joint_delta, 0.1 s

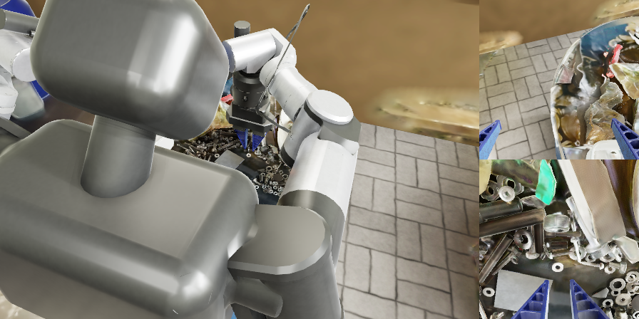R joints -89 -19 57 -51 -74 95 -40, 440 -22 38, 0 -1 -100, -1 -100 1, 21. L joints -13 46 29 -131 59 87 82, 438 317 201, 78 -22 -58, -25 -97 3, 103. Camera -172 -220 773, 59 22 -78, 35 -94 0

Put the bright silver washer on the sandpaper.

R502505503504501496497499
